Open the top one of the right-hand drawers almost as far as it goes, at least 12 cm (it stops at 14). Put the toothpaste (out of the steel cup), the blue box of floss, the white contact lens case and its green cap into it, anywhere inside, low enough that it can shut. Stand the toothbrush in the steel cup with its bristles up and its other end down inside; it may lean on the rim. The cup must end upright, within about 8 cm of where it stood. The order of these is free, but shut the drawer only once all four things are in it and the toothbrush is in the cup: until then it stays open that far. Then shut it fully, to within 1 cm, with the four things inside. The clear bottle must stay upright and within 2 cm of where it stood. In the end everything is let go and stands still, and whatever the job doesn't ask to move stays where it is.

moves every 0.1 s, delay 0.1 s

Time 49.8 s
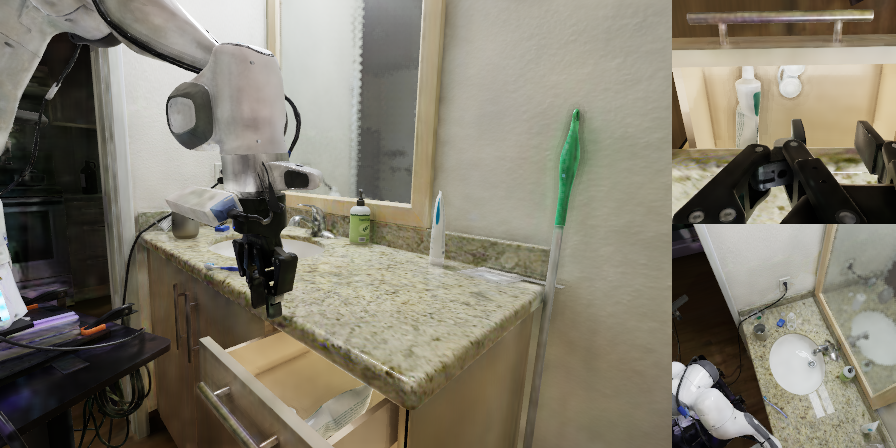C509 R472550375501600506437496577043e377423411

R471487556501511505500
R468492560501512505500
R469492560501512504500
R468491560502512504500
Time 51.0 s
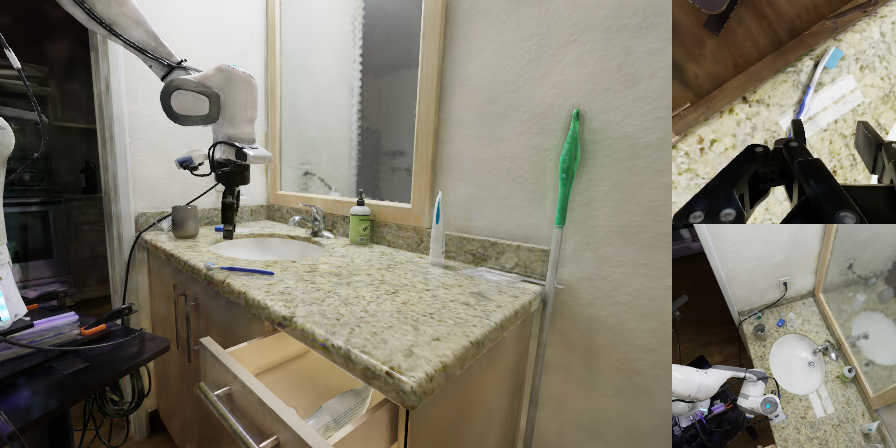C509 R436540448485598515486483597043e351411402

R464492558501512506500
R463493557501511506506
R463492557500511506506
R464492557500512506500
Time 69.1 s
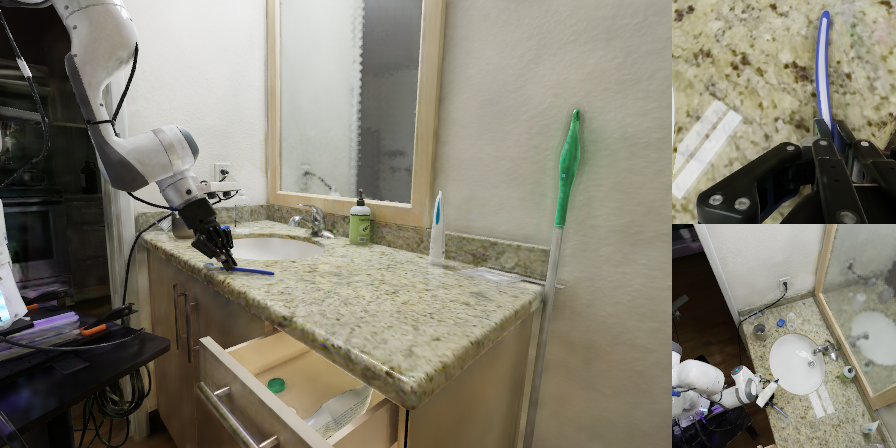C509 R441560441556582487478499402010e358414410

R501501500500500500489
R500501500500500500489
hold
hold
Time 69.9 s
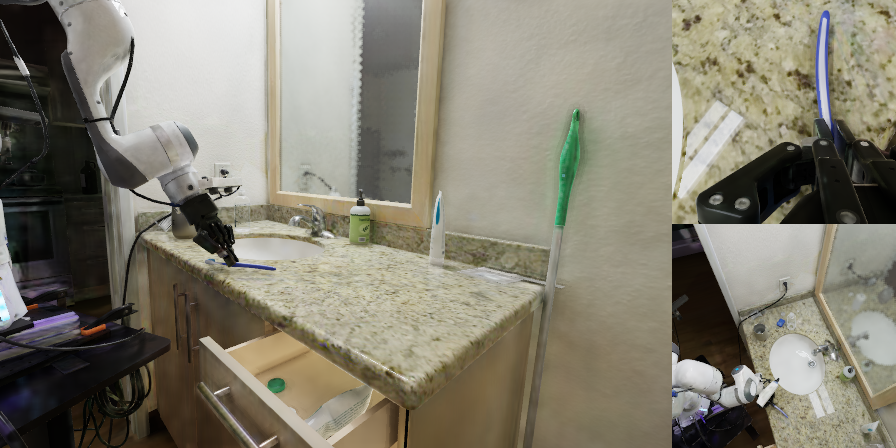C509 R441550443556582488478500402010e350412405

R482453519501500507490
R472465532502500512490
R464475547503500517490
R462473553503501519490
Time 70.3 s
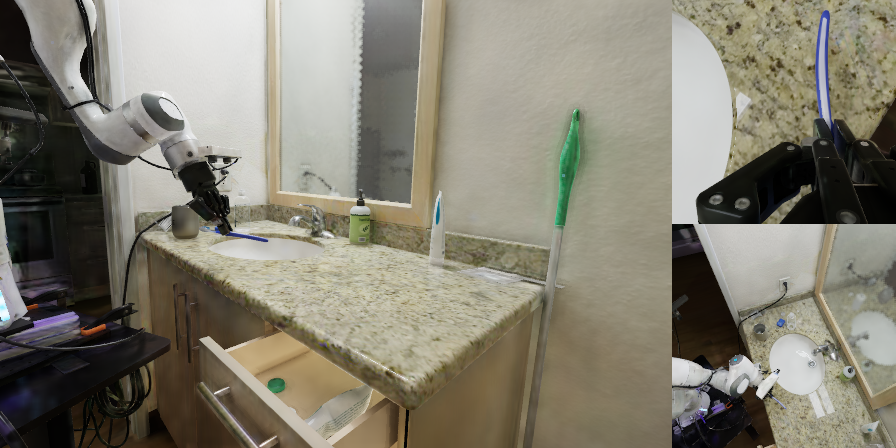C509 R433538454545589490478500402010e338410398

R458473555504500520490
R456474555504500520490
R460475551504500519490
R463476548504500518490
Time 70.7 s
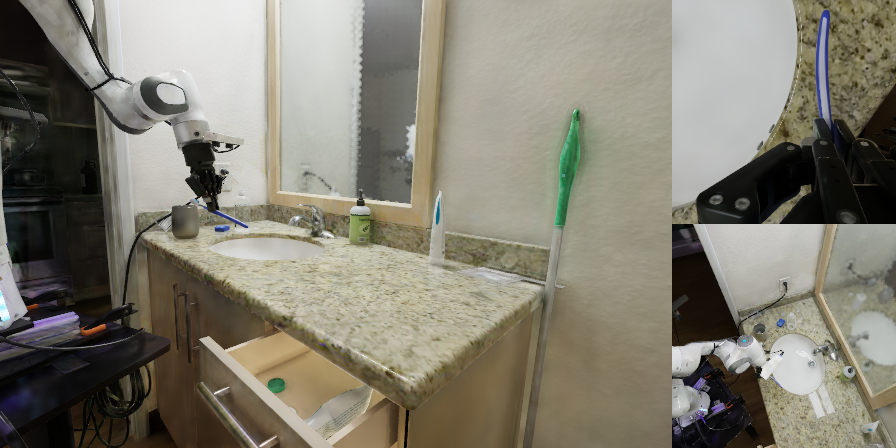C509 R416527477520598496477500403010e337409398

R462477550504500518490
R461477550504500518490
R461476549504500519490
R461475549504500519490
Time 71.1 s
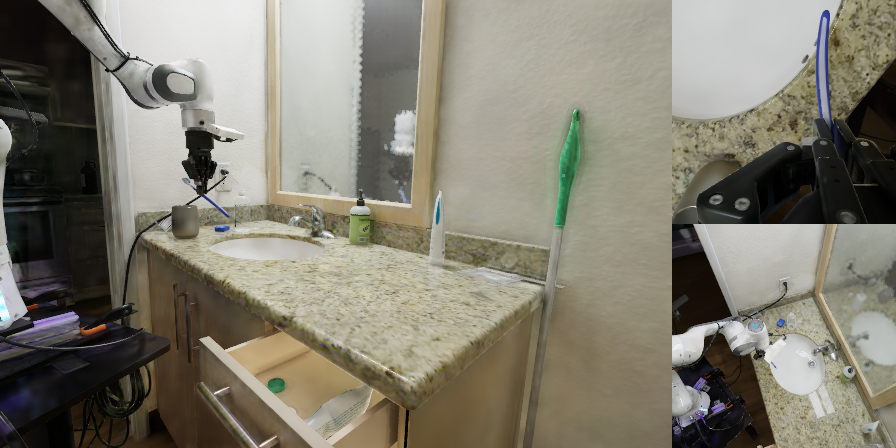C509 R398517500491600502476500403010e340410405

R460475549504500519490
R459474549505500518490
R459474548505500518490
R459474547504499518490
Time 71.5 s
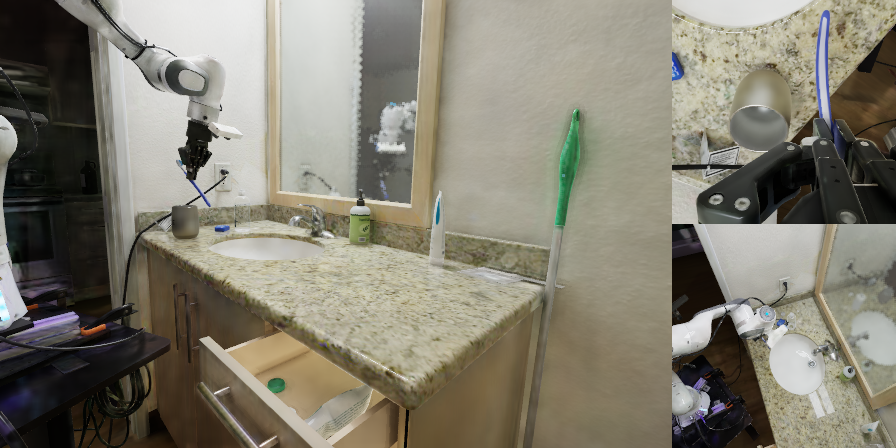C509 R383508518469595508475500403010e343412414

R464478541503499516490
R470480536503500513490
R480485523503500509490
R487489514502499506490
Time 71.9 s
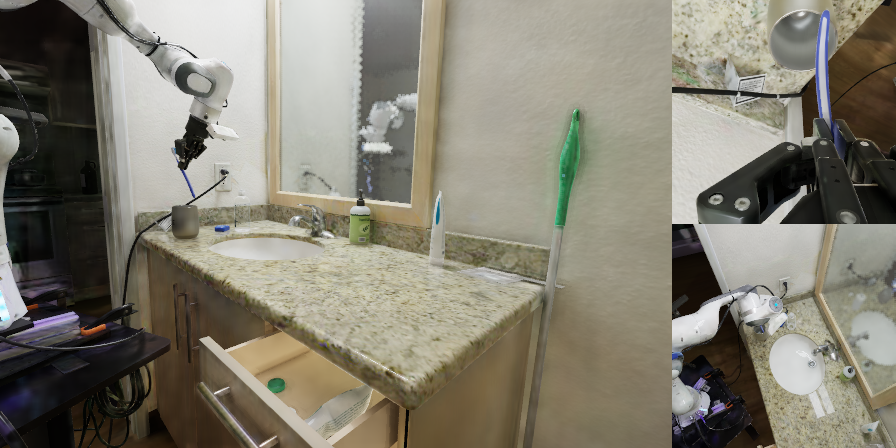C509 R371501533452587512475499403010e346414423

R495495505501500503490
R498497501
R498496499
R498496499
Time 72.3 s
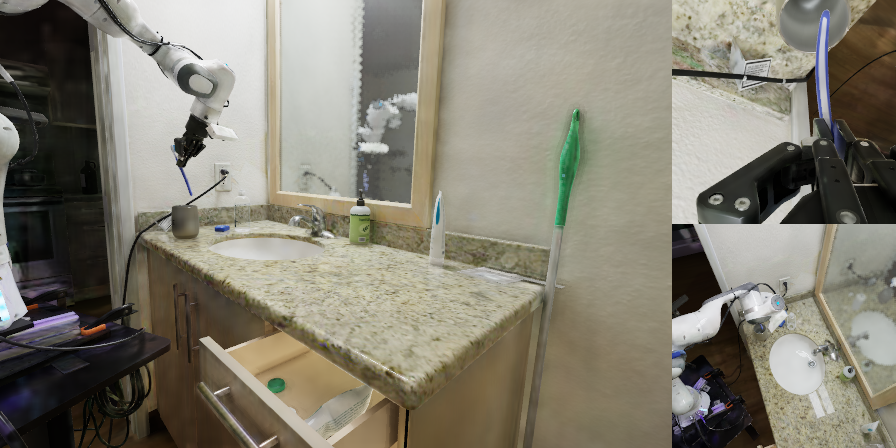C509 R370501534451586512475499403010e346415424

R498496499
R498497499
R499498499
hold
hold
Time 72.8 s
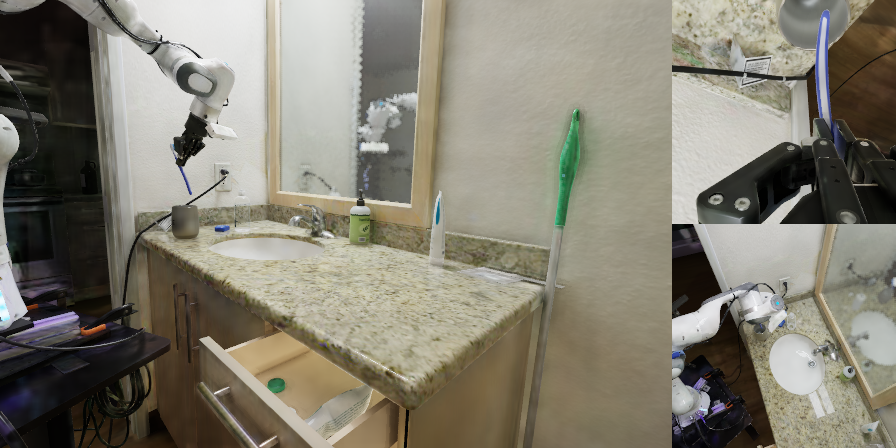C509 R370500534450586512475500403010e346414424

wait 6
R493506502
R487512504
R485525506
R488532506
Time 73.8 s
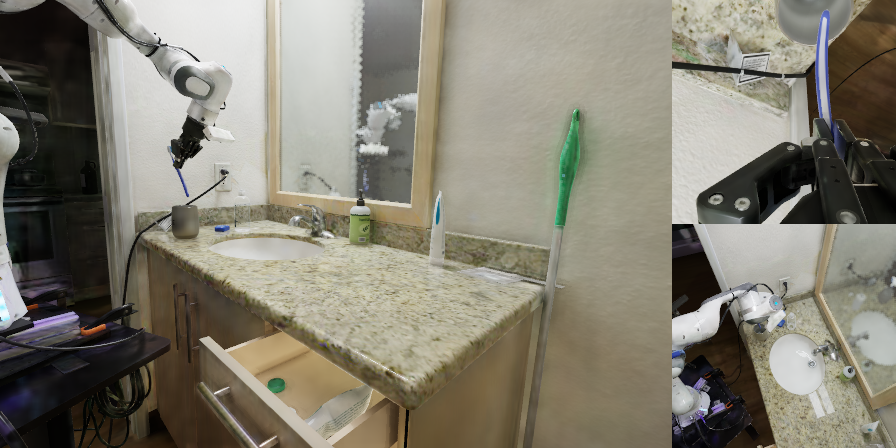C509 R365504535450586512476499403010e346415425

R497537503
R503537501
R506535500
R505534500
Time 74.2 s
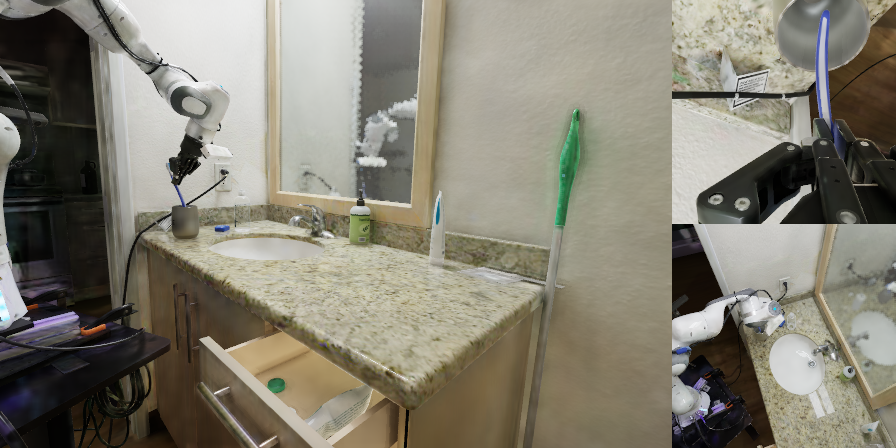C509 R365519535450586512475499403010e347416429

R504529500
R504524500
R503515501501500500529
R502510501500500500529
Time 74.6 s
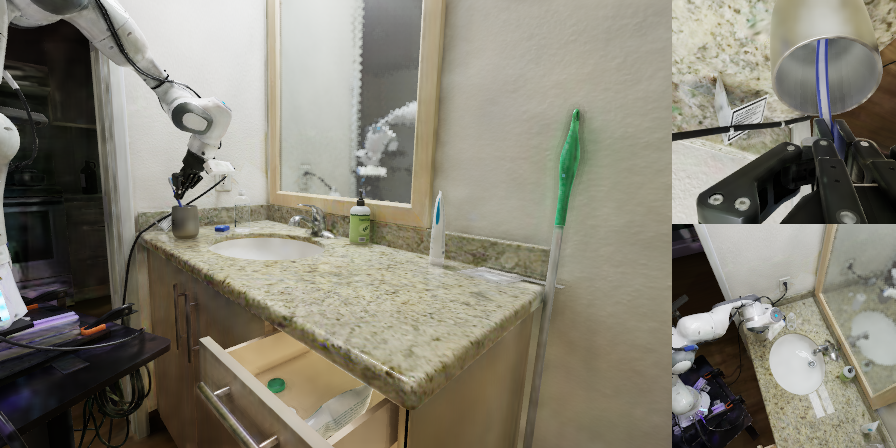C509 R366529535450586512475500403011e348418432

R501505501500500500529
R501502501500500499519
R501501501500500499509
hold
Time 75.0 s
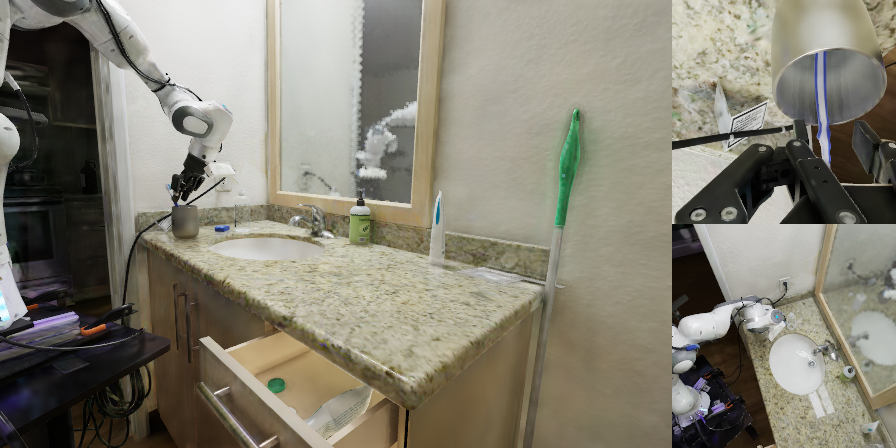C509 R367530535450586512475500403040e349419433

hold
hold
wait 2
R503495500
R506490499
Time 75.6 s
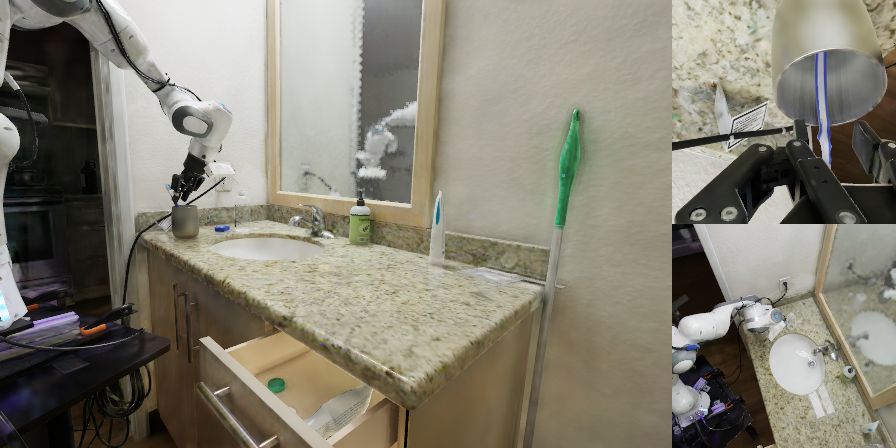C509 R367530535450586512475500403039e349418433

R513477497
R519468494
R522473502500498496500
R521485510499497491500
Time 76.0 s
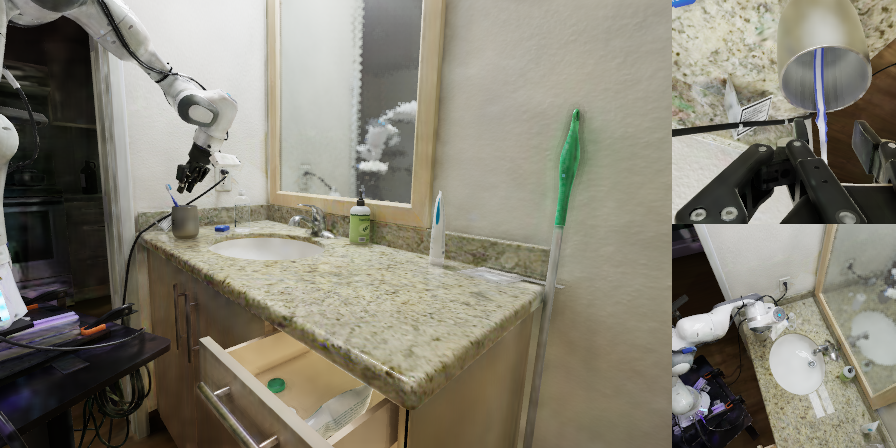C509 R376519535454588512477501403039e349419433

R516510527498496484513
R516525537498495479513
R515536544497495476520
R516537544496494475510
